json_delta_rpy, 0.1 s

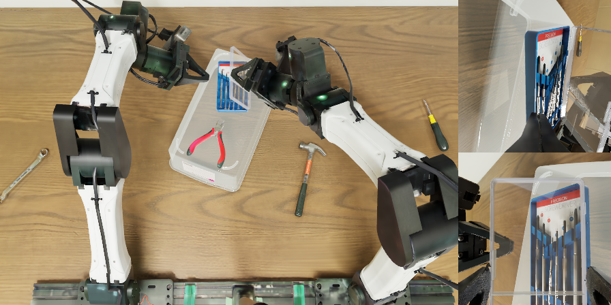R 446 -6 156, 48 68 -56, -3 -62 -78, 69. L 467 86 137, -2 -86 -52, 1 -52 86, 0. Camera 26 35 898, 32 -1 -95, -1 -100 0

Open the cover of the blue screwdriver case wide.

{"right": {"grip": 0.67}, "left": {"position": {"x": 0.1, "y": 0.1, "z": -0.5}}}
